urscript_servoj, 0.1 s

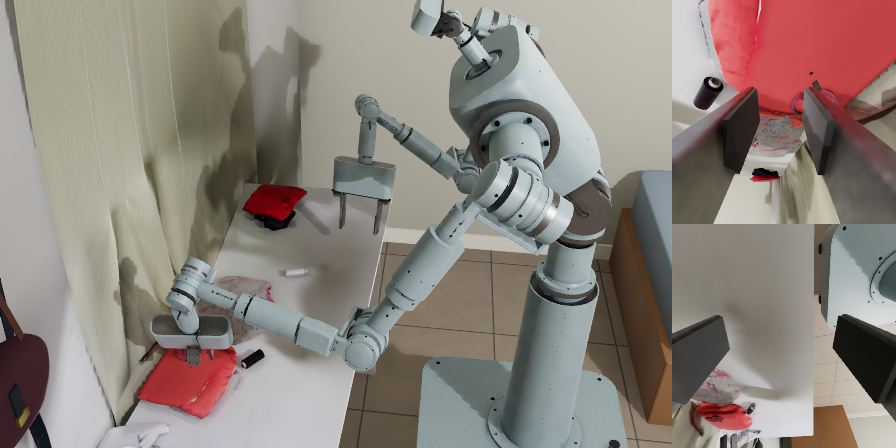R joints 148 -94 -97 -110 14 123 116, 475 -162 128, 4 24 -97, -98 17 0, 85. L joints -161 -82 103 -73 -40 90 -111, 765 309 83, 9 -48 -87, 99 14 2, 35. Base. Head 0 66. Camera 288 1531 1298, 12 -82 -56, -99 -15 0
servoj([2.5831, -1.6394, -1.6871, -1.9150, 0.2456, 2.1451, 2.0198]) # right
rq_move(8) # right
servoj([-2.8033, -1.4386, 1.8038, -1.2749, -0.7055, 1.5744, -1.9392]) # left
rq_move(155) # left
set_base([0.000, 0.000, 0.0000])
set_head([0.0004, 1.1531])

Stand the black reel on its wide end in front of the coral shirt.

rq_move(9) # right
servoj([-2.8327, -1.4312, 1.8728, -1.2347, -0.7537, 1.6354, -1.7691]) # left
set_head([0.0000, 1.1517])
